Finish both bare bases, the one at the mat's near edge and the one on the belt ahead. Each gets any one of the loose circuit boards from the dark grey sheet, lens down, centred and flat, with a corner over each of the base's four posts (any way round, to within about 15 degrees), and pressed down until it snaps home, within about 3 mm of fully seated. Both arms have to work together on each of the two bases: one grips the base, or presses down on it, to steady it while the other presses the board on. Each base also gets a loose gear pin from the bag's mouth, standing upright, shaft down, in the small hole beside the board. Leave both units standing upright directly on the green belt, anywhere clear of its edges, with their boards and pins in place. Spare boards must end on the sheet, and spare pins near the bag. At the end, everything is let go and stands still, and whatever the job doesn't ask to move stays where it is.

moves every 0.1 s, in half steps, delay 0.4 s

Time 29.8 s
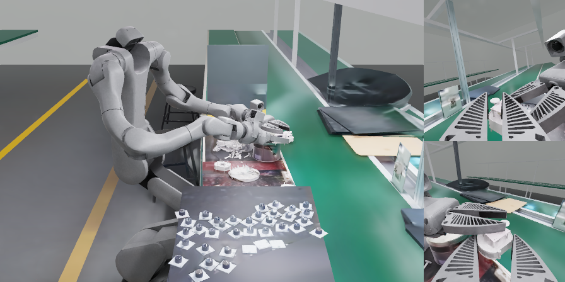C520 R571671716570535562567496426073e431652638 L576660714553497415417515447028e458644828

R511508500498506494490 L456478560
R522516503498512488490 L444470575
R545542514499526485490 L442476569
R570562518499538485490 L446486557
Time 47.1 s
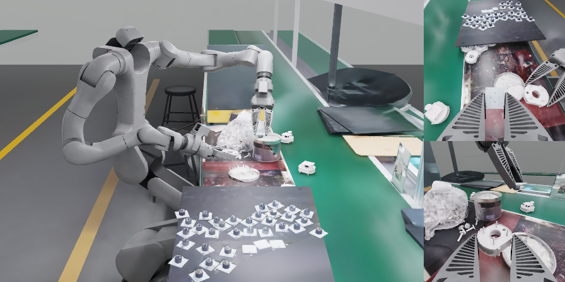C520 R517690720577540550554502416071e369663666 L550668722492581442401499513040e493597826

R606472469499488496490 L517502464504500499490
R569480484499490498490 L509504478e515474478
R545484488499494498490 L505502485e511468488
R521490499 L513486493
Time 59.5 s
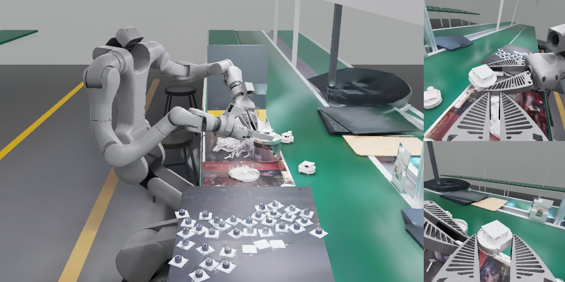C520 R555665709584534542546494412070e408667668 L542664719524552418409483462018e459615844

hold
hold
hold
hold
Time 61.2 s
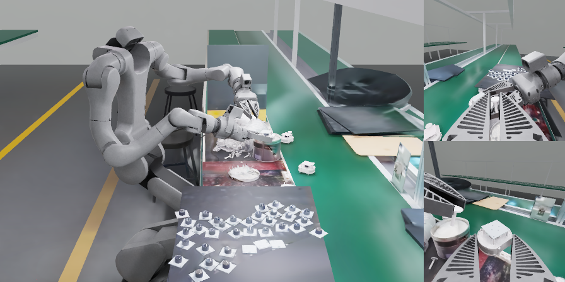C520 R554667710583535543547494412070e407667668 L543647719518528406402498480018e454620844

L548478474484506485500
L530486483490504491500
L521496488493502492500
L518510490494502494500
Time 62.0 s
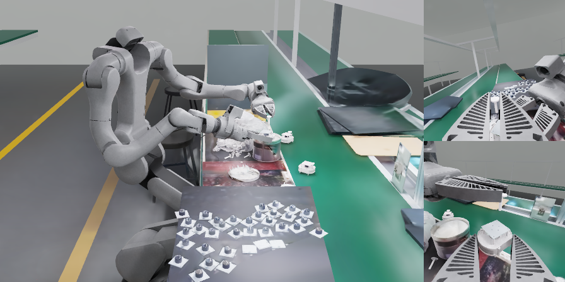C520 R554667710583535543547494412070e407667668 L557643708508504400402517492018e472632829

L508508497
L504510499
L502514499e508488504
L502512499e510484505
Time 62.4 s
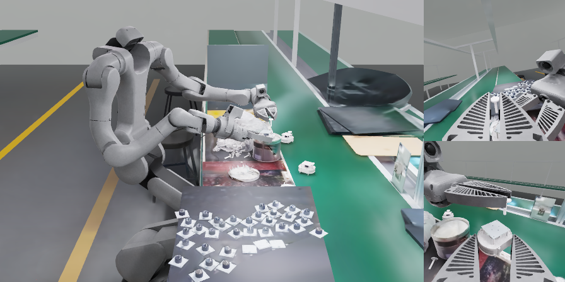C520 R554667710583535543547494412070e407667668 L559645707506501400402519494017e476633826

L508502506
L508498504
L505500502
L504500501
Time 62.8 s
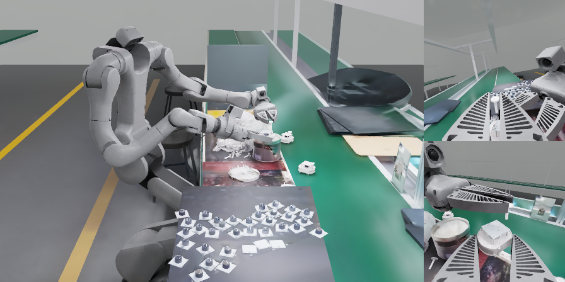C520 R554667710583535543547494412070e407667668 L559648706506501400402519495017e477633825

hold
hold
hold
hold
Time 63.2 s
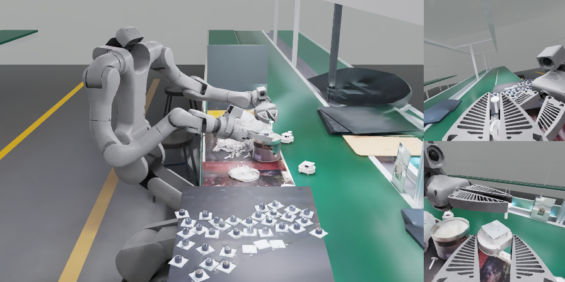C520 R554667710583535543547494412070e407667668 L559648706506501400402519494017e478632825

L503506501
L503510501503500501500
L501514502
L500518500505500502500
L500522500e507492502
L499524498
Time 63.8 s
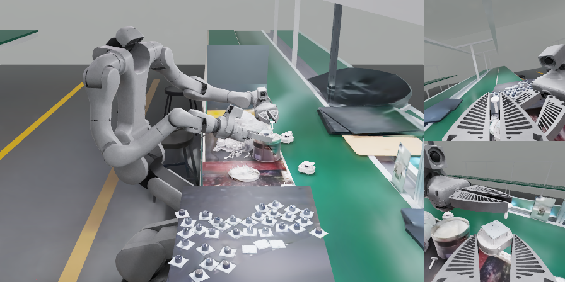C520 R554667710583535543547494412070e407667668 L560648707507501400402519494017e478632825

L503514501
L502508499
L497510499
L497512499
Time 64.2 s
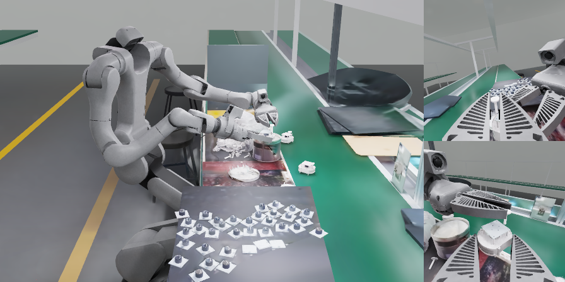C520 R554667710583535543547494412070e407667668 L560652707507504400402517494017e478631825

L497514497e508494497
L497514497e510492499
L503508503
L503504501
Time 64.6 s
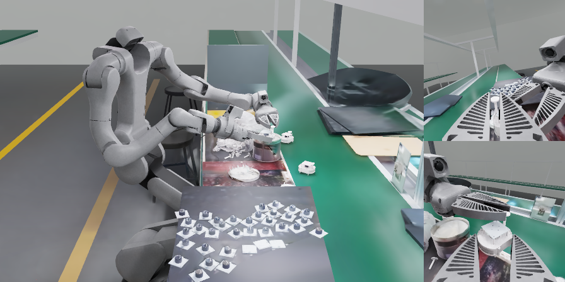C520 R554667710583535543547494412070e407667668 L561653707507503400402518494017e479631825

hold
hold
hold
hold
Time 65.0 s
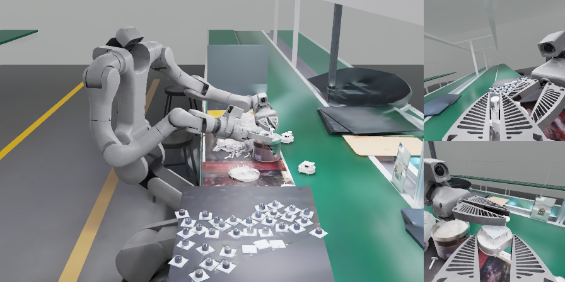C520 R554667710583535543547494412070e407667668 L560656707507504400402518494017e480631824

L502504499
L502508499
L500506500500500500514
L500506500500500500514
L500504500500500500510
hold
L497502497
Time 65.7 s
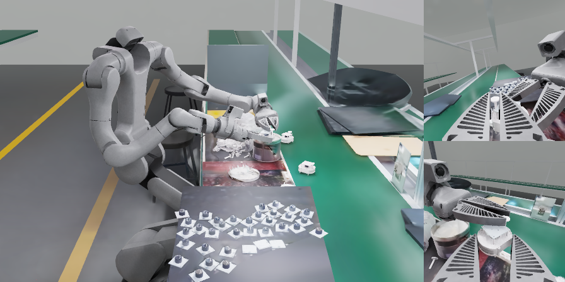C520 R554667710583535543547494412070e407667668 L561656707507503400402518494019e480631824

L497502497
hold
L497498510
L495494521
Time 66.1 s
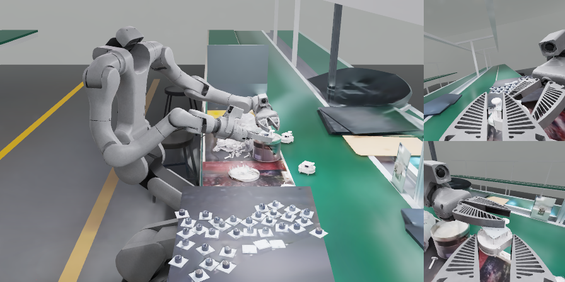C520 R554667710583535543547494412070e407667668 L561657707507503400402518494029e480631824

L496486542
L495478553
R515506495497506497490 L495468574e486454539
R528514488495510493490 L490460593e482444545
R558538477495518487490 L492466590
R582556469492526484490 L491470577
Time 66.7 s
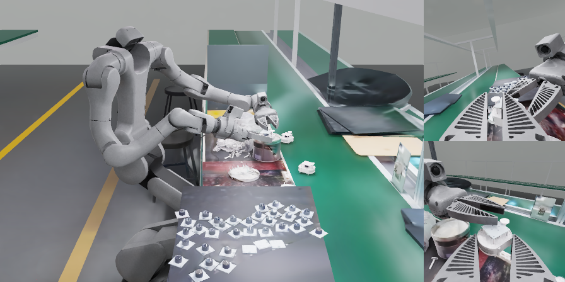C520 R554667710583535543548494412070e407667668 L560655712507503400402518494029e479629826

R596568466495532491490 L493482553
R602568464499534498490 L498490537
R611560465502534499490 L500494517
R611558467502532499490 L503494508e506480504
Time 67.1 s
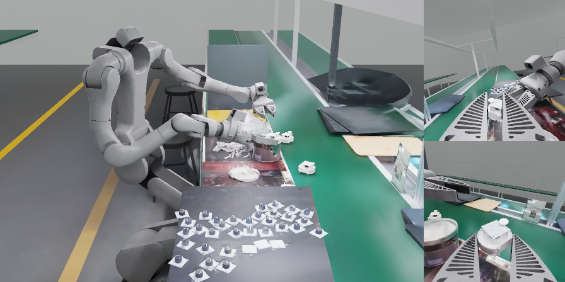C520 R563671706590530533538488408070e407667672 L559647728506503400402518494029e476621833

R602558470503528501490 L501496504e507480502
R596558470506526504490 L506494504
R570554477512516509490 L505492502
R547548490517508513490 L504494501
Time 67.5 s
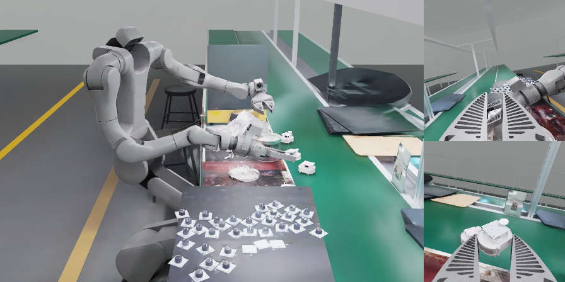C520 R583686698595528510515486402070e417664683 L558646734506503400402517495029e474618835

R528544490515504512490
R520540497512500509490e538484480
R512528498508500504490e524494477
R508518487
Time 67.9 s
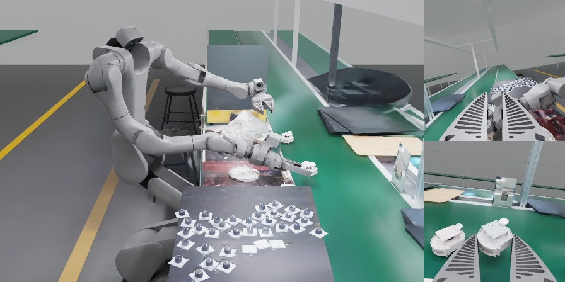C520 R598699693594533498501492400070e433656690 L558645734506504400402518494029e475616835

R503508490
R501504496 Le504490501
Le504490501
L501496502
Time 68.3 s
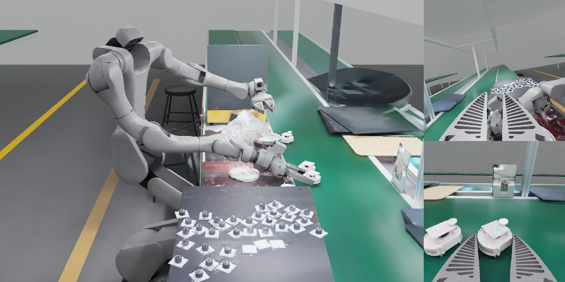C520 R601706693593538500500500400070e439653688 L558645734507503400402518494029e475616836

hold
hold
hold
hold
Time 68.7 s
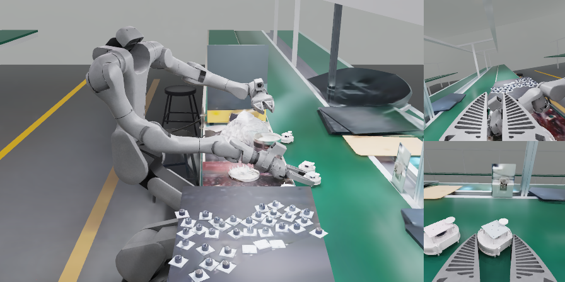C520 R602707692593538500500500400070e439653688 L558645734507504400402518494029e476615836

hold
hold
hold
R500500500500500500521
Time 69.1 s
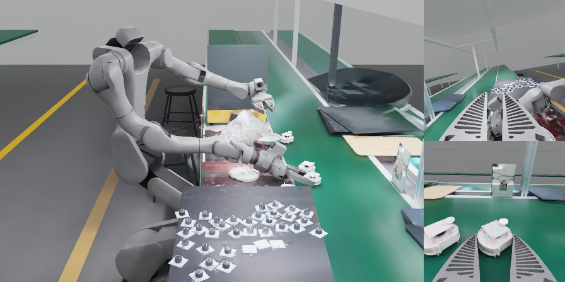C520 R602707692593538500500500400070e440653688 L558645734507503400402518494029e476615836

R500500500500500500521
R500500500500500500518
hold
hold
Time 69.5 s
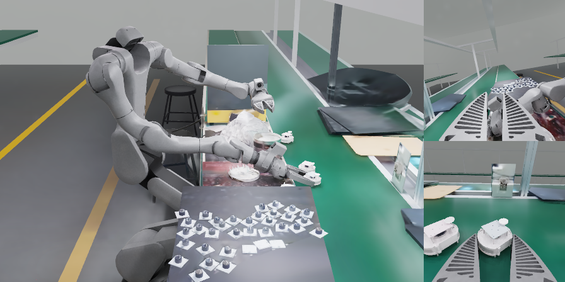C520 R602707692593538500500500400071e440653688 L558645734507503400402518494029e476614836

hold
hold
R483486500
R466472499
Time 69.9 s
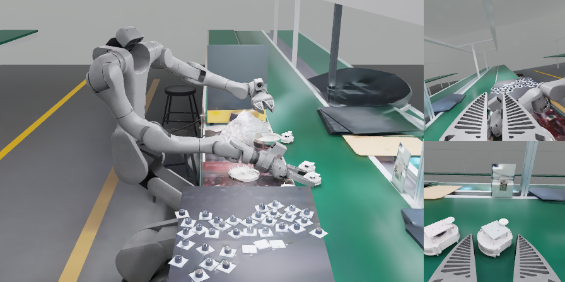C520 R602707692593538500500500400089e439653687 L558645734507503400402518494029e476614836

R441462500
R425456499
R436464499e440532487
R451478498e459522485
R473494497
R487502500
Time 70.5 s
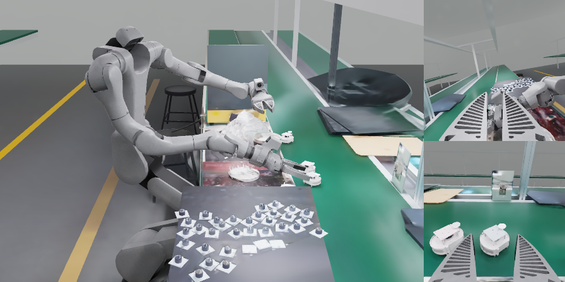C520 R595699692593537500500500400089e432658687 L558645734507503400402518494029e476614836

R494506502
R496504501
R496504501
R496504501
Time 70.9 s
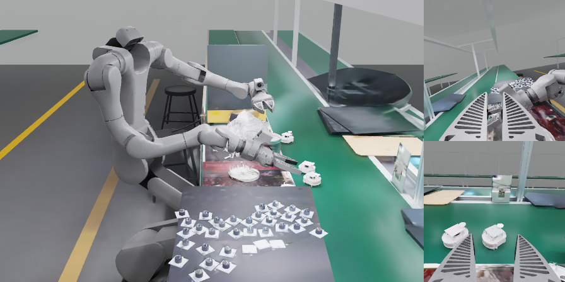C520 R587694692593537500500500400089e424661685 L558645734507503400402518494029e476614836

hold
hold
hold
hold
hold
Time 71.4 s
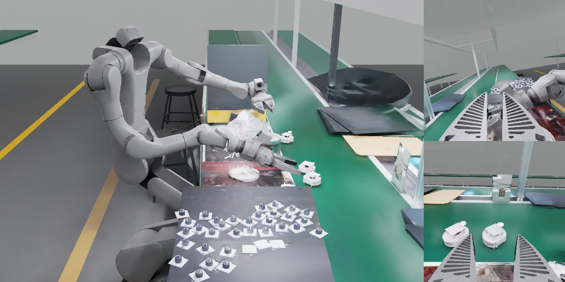C520 R587694692593538500500500400089e423662685 L558645734507503400402518494029e476614836

hold
hold
hold
hold
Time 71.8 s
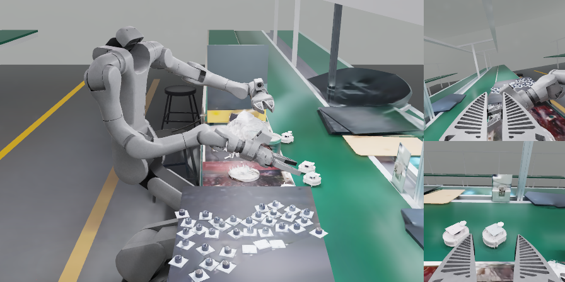C520 R587694692593538500500500400089e423662685 L558645734507503400402518494029e476614836

hold
hold
hold
hold
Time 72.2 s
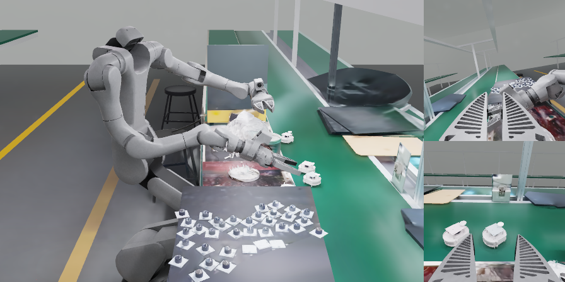C520 R587694692593538500500500400089e423662685 L558645734507503400402518494029e476614836

hold
hold
hold
hold
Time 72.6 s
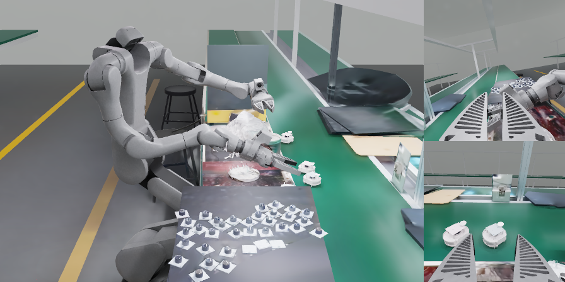C520 R587694692593538500500500400089e423662685 L558645734507503400402518494029e476614836

done
